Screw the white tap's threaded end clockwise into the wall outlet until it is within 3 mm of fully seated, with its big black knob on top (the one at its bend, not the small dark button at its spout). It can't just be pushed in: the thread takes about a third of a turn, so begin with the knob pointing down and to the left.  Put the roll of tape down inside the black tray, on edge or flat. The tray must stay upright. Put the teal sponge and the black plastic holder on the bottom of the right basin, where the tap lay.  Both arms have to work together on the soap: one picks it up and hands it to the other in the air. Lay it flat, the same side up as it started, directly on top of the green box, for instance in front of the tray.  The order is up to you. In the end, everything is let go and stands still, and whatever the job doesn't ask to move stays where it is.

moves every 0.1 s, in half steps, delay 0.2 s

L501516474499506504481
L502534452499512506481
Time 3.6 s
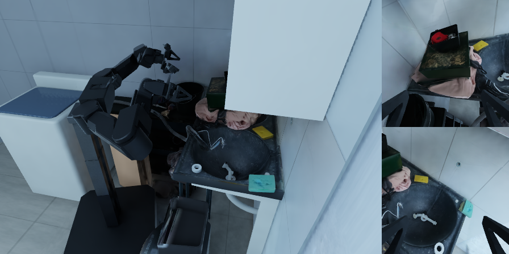C535 R499617475593534514525470408099e448612397 L485618578594534508497532405094e418613640

L502548428501518508491
L499542447501514510500e532476474
L499538449501512508500e528470473
L497526447504512503500
L498542423503520508500
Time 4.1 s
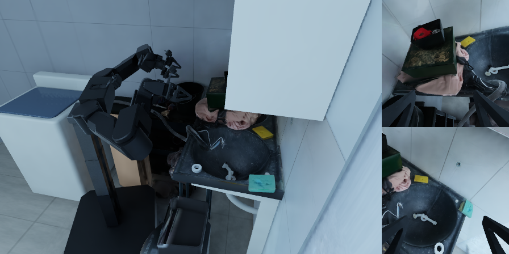C535 R499617475593534514525470408099e448612397 L486626567592539499487530405079e426612636

L499538449501514508500
L498542453501512510500
L499544445501514510500e543500465
L498552425501518510500e555504453
L496536451503512506500
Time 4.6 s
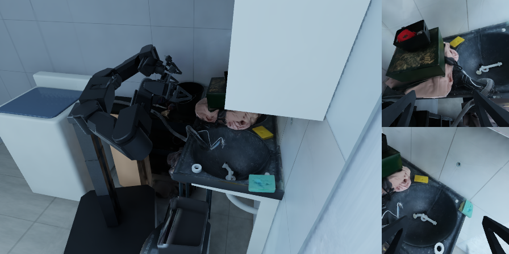C535 R499617475593534514525470408099e448612397 L487633554590543489475528407079e434611630

L496538451501514508500
L499542445499514508500
L499552429500516512500
L498536451501512508500
L504534458499510508500
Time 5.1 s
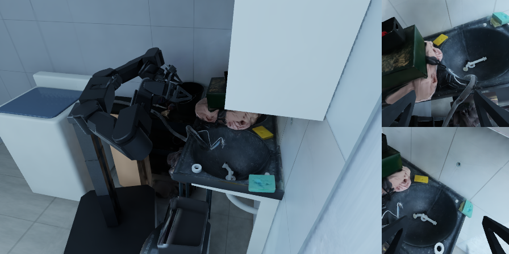C535 R499617475593534514525470408099e448612397 L486642539585548478462527412079e445615620

L507542450499510510500
L505550432499514510500
L503534450499510508500
L504536458501510508500
L507540448499512508500
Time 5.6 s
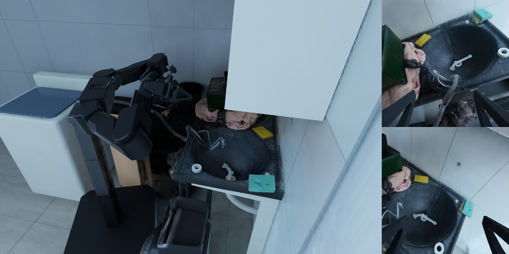C535 R499617475593534514525470408099e448612397 L486650527580552469452524416079e453621611

L507550434498514512500
L506534454499508508500
L512530459499508506500
L515536448499512508500e520552474
L516550438498512512500e523562465
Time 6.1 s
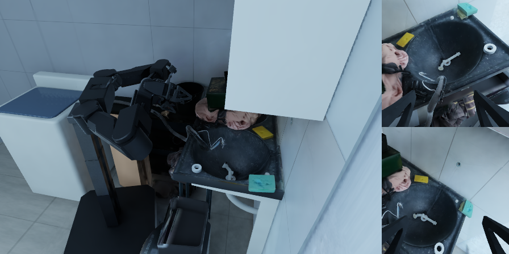C535 R499617475593534514525470408099e448612397 L488657516575554462443522421079e458628605

L516534458497506508500
L519530462497506506500
L521536450499512508500
L522550440498512512500
L519532460499506508500
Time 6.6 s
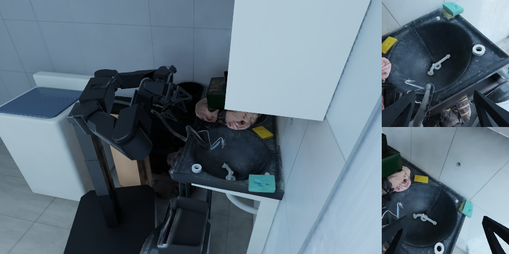C535 R499617475593534514525470408099e448612397 L491667502565559452432517429079e462638599

L519532462499506508500
L521536450499510508500
L522550440498512512500
L519536460499506508500
L523534465499504508500
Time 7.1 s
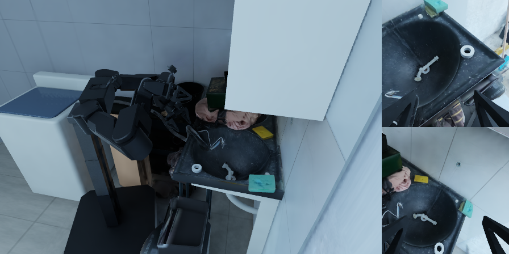C535 R499617475593534514525470408099e448612397 L494674491557562445424513436079e464644592

L521538450499512508500
L524548441499512510500
L521536462499504508500
L523536465499504508500
L519542450499512508500
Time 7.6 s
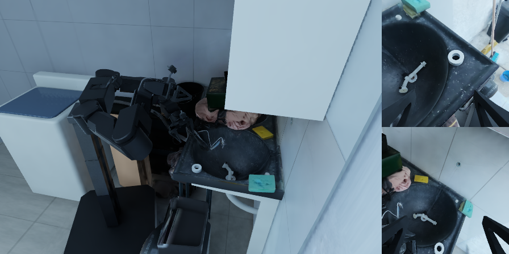C535 R499617475593534514525470408099e448612397 L499682480549564441419509442079e466649584

L522550442501510510500
L517540460501506508500
L518536472501504506500
L515534476501504506500
L512534471501504506500
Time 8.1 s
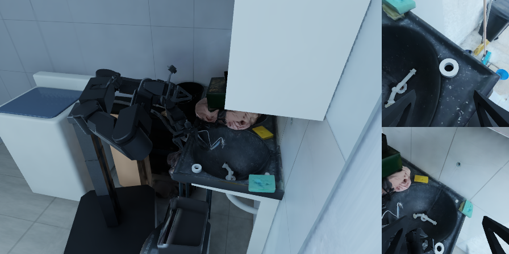C535 R499617475593534514525470408099e448612397 L502688469540565435413504451079e468652575

L507530475501504506500
L507526481501504506500
L506522485
L504522486501502504500
L500522486
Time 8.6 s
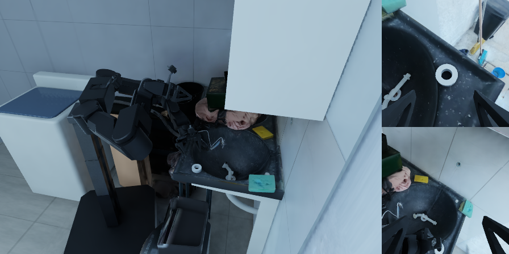C535 R499617475593534514525470408099e448612397 L505692464536566434411502454079e468653570

L500520486501502504500
L500520484501504504500
L498516488
L499514494
L496512497
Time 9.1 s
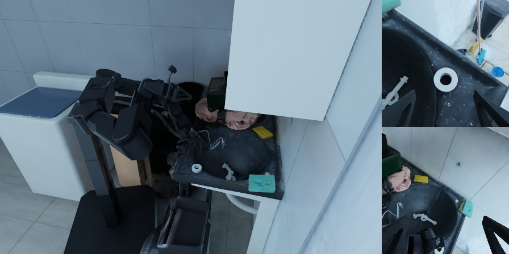C535 R499617475593534514525470408099e448612397 L506694461533566433410502457079e468653568

L496512497
L494512497
L494512497
L494510497
L496504497
hold
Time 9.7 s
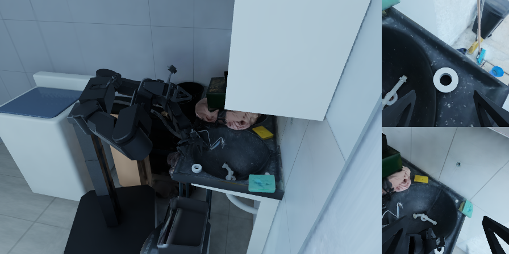C535 R499617475593534514525470408099e448612397 L506696461533567433410501457079e468654567

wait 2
L508524487
L514546474
L518558472
L519548478
L522534487
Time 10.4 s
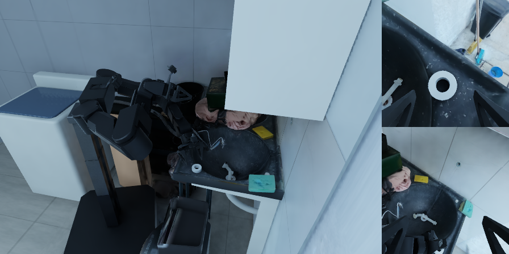C535 R499617475593534514525470408099e448612397 L507704455531567432409499458079e468657562

L519528491
L511518495
L506508501
L504502503500498500460
L504502503500498498460
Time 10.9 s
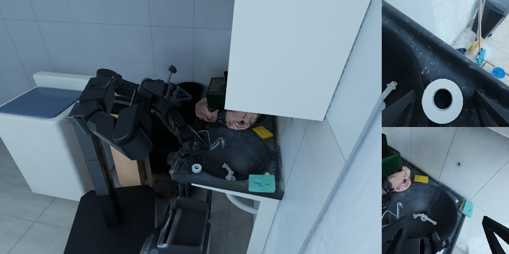C535 R499617475593534514525470408099e448612397 L509708453532567433410499457079e467659557

L503502504500498500470
L500502502500500500488
L500502502500500500488
L499502504500500500488
L499472510
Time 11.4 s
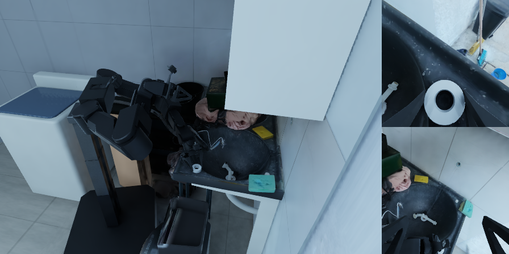C535 R499617475593534514525470408099e448612397 L509708453533566433410500456048e467658557

L498442516
L498416518
L513398526
L513430522
L509464511
L507486509
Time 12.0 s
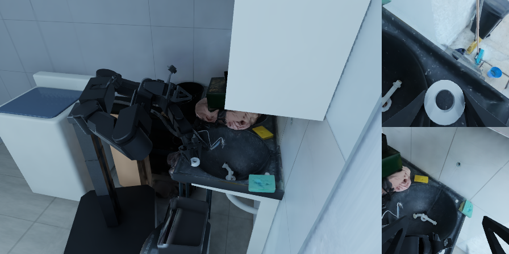C535 R499617475593534514525470408099e448612397 L507695455532567433410500457048e468654560

L507488509
L507488509
L507488509
L509488509
L509490507
L505492505
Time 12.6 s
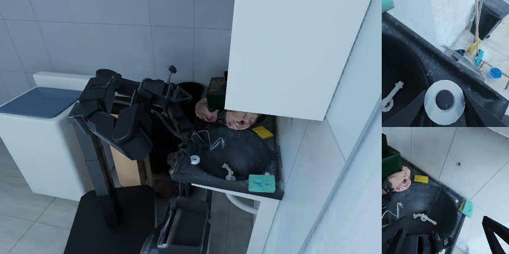C535 R499617475593534514525470408099e448612397 L508695456532567433410500457048e468653561

hold
hold
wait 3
L505474537500492500490
L510446574502486502490
L515426597500484500490
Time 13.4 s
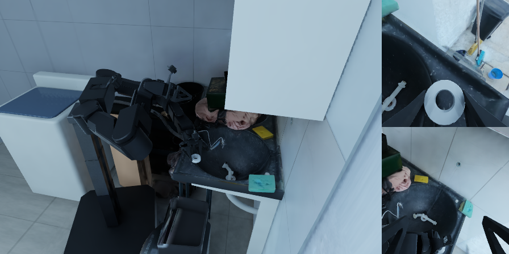C535 R499617475593534514525470408099e448612397 L508693458534567434411499454048e468651566

L514424593498484498490
L499430581498488498490
L499430581498488498490
L505430583500486498490
L508430588500484498490
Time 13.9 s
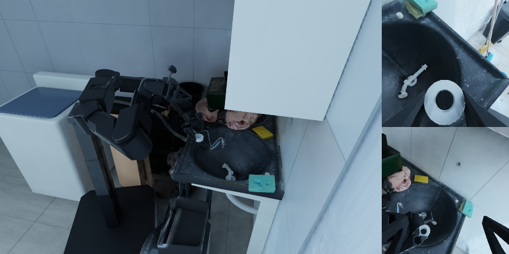C535 R499617475593534514525470408099e448612397 L513674485544568442421499439048e466643586

L509430586498484500490
L509430586498484498490
L510430588500484498490
L508432588500484500490
L512430588500484498490
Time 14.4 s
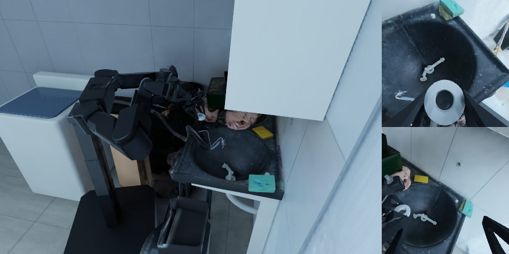C535 R499617475593534514525470408099e448612397 L516657509552569449431499427048e460634603

L512432588500484498490
L514432591500482498490
L514430591500482498490
L518444579500484498490
L523456568500486500490
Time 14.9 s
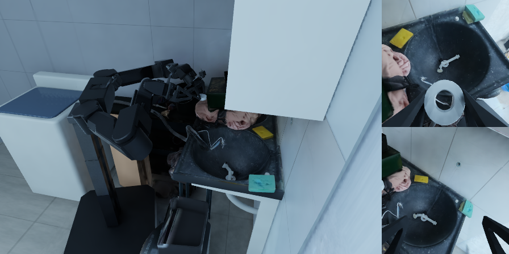C535 R499617475593534514525470408099e448612397 L518642530559569457442499419048e453626614

L526468562500486502490
L538474566498484500490
L546478567498484500490
L549486567500484502490
L554488566500484502490
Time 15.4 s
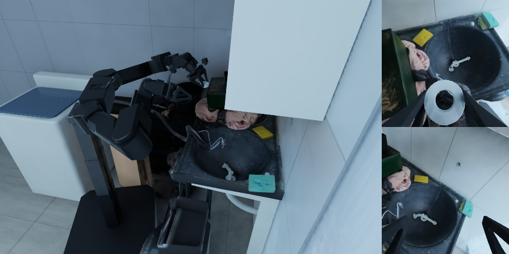C535 R499617475593534514525470408099e448612397 L524633545563569464451499413048e447622620

L558492566500484500490
L559498569500484502490
L542500550500488502490
L542500550502486500490
L549500553502486500490
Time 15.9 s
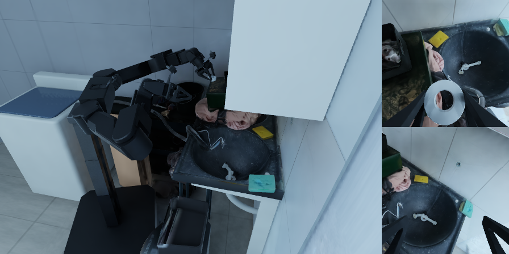C535 R499617475593534514525470408099e448612397 L535630558565569469460498409048e446620620

L558498562502484502490
L541502540502490502490
L545502526502490500490
L558504520502488500490
L554504515502488502490
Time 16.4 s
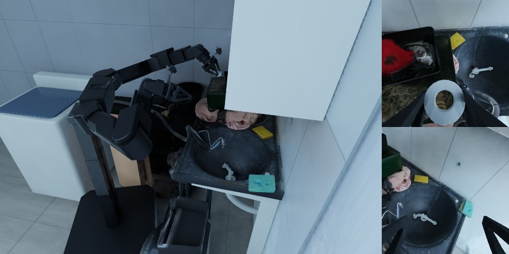C535 R499617475593534514525470408099e448612397 L544629571568569476468499405048e447618619

L557506510502486502490
L566506505502484500490
L549508495502490502490
L543510492502490502490
L547508498502488500490
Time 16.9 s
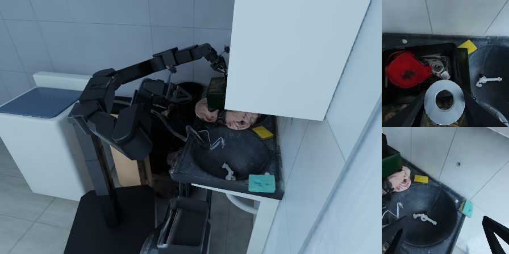C535 R499617475593534514525470408099e448612397 L557629576570570484480498402048e452615611

L547508494504488503490
L530508488504494503490
L526506489502496500490
L527506496502494500490
L525508491504494503490
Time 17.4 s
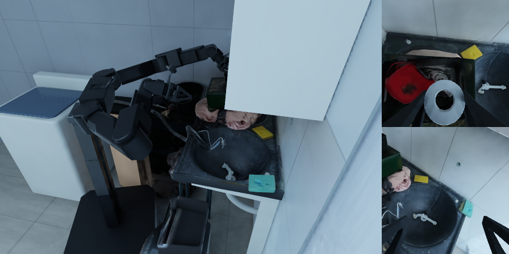C535 R499617475593534514525470408099e448612397 L565629577571570490487498401048e457613601

L522506483504496501490
L520504487
L519506491504496501490
L519506491
L518506484502498500490
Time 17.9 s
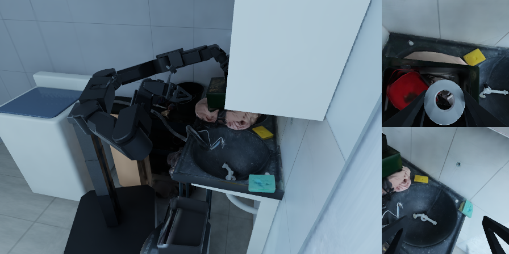C535 R499617475593534514525470408099e448612397 L569630578571570493492498400048e459612595

L512504485
L506504487
L504502486
L504502484
L504502484
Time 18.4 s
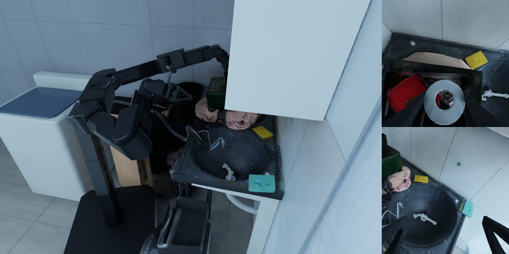C535 R499617475593534514525470408099e448612397 L571630578571570494493498400048e461611591

L504504484
L502502484
L501502490
L501502496
hold
hold
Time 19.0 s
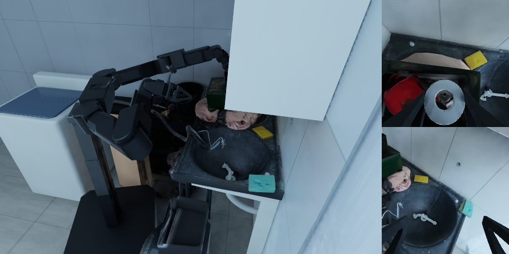C535 R499617475593534514525470408099e448612397 L571630576571570494493499400048e461612591

hold
L498524500
L496548499
L494558499
L493564519
L494540529499496504514
L495536526501496506507
L497536524501498508500
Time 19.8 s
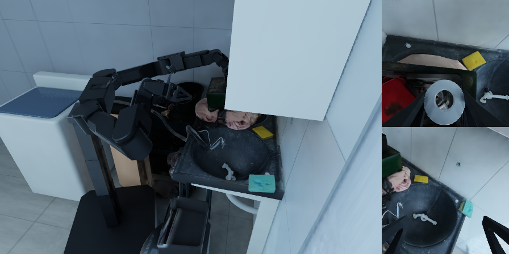C535 R499617475593534514525470408099e448612397 L571634573573568493491500400049e461615593

L497536520499498508500
L495534520499496506500
L495534522499496506500
L496536518499498506500
L485520520499498506500
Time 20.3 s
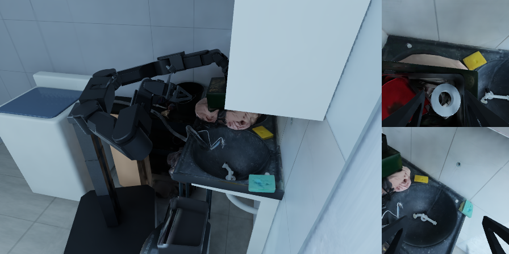C535 R499617475593534514525470408099e448612397 L571634573573568494491500400054e460615595

L475504523499498506500
L469488522
L469472520
L468458512
L467446508
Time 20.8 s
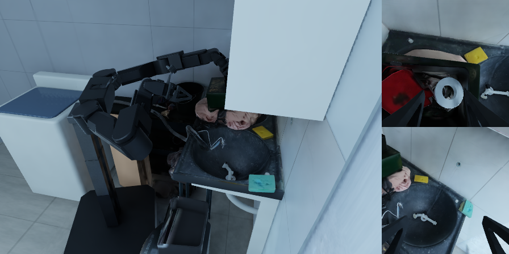C535 R499617475593534514525470408099e448612397 L566634576570571495493500400054e459615598

L479452507
L491470509
L495488509
L495490509
L496490512
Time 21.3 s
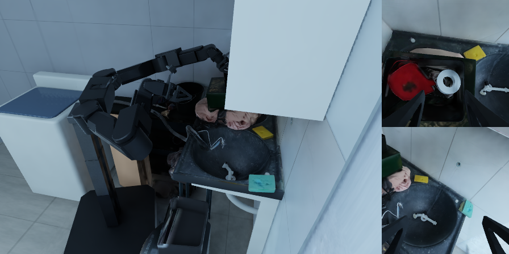C535 R499617475593534514525470408099e448612397 L563629575571571495492501400054e456613602

L496490514
L498490514
L497492506
L498494500
L498494498
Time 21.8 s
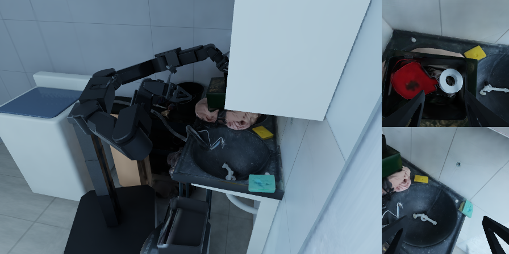C535 R499617475593534514525470408099e448612397 L562628577571570495492500400054e456613603

L500496500
hold
hold
hold
R516526500494496503460 L480502497497508496500
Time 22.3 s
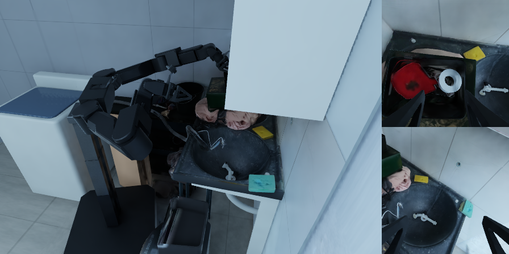C535 R499617475593534514525470408099e449613397 L562628576571570494492500400054e455613605

R532550500489492509460 L461502493493516491500
R543576494488494517461 L449508491493520489500
R536550485492500511481e493506493 L465522487497516496500
R534548488491500509500e495498495 L465524473497518496500
R538552491485498508500 L459514472493522491500
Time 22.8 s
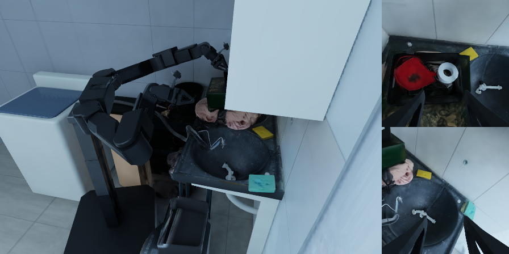C535 R505628477590541518534463413044e449617396 L554626576575564483481496402054e449617616

R546562490487496510500 L448518483493524491500
R536554487492500511500 L464520495497514496500
R535562482490502515500 L466518485497514496500
R540564491486494512500 L460514470493520491500
R548578488486496514500 L451518477493522489500
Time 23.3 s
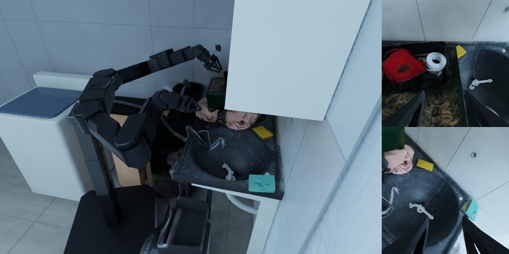C535 R512636477587546518540457419044e450619396 L545626573576558470468493406054e443623625

R534562484490500513500 L467522492495514495500
R534556488490500511500 L470520482495514495500
R537562497487494510500 L468518465493520491500
R545580492484496514500 L460526464493524491500
R533560496490498511500 L474524480497514496500
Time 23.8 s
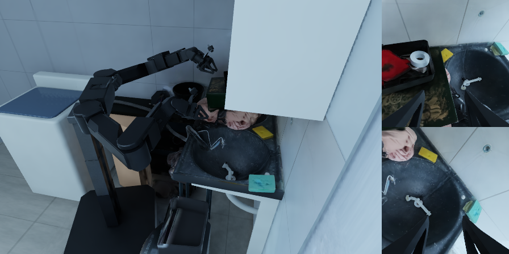C535 R522651476582555518548451428044e452621397 L535627567574547452450491414054e438629631

R532556500490496511500 L477524477495512495500
R538564501487492510500 L475520460493518491500
R547580498484494514500 L470532456493522493500
R533562496488498511500 L480528471494514497500
R531556494489498509500 L480524471495514495500
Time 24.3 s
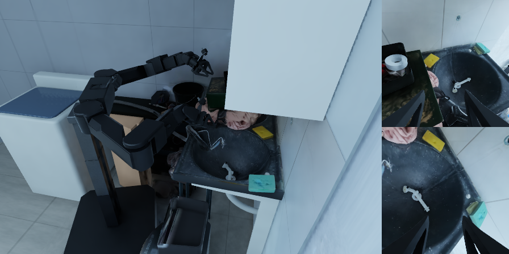C535 R529663476577562517556448436044e456623400 L529629561570539440439491422054e436634633

R533566498487492510500 L475520462493518491500
R539582497484494512500 L470530456493520493500
R529560496487498508500 L480528469494514497500
R525560495487496508500 L482524471495514495500
R525568497487492510500 L477520463493518491500
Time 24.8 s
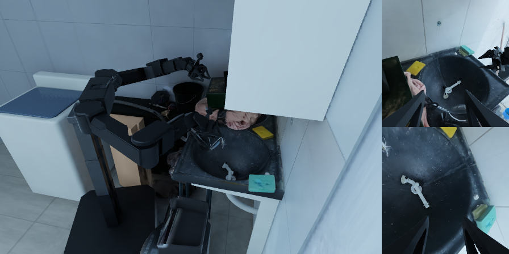C535 R537676476571569514564446445044e461626406 L523631552563529428427492432054e435640634

R527586496484494512500 L472530456493520493500
R519564494487498508500 L480528467496514497500
R517562496487496508500 L481524463497516496500
R518570498487492510500 L476520454493520491500
R521588497484492512500 L474530450491520493500
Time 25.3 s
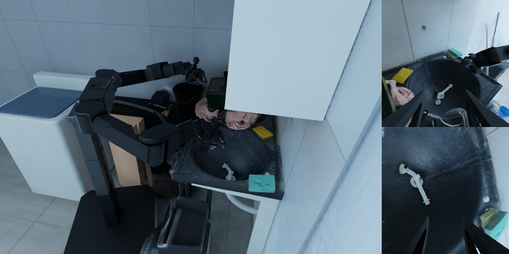C535 R542688476566574512570445454044e466628412 L518633546556521420419494442054e435644634

R513570494487496508500 L480528455495516495500
R515564492487498508500 L477522446495518495500
R519570494485494510500 L472518442493522491500
R521586497482492512500 L468526437491524491500
R513568496487494508500 L480526451495518495500
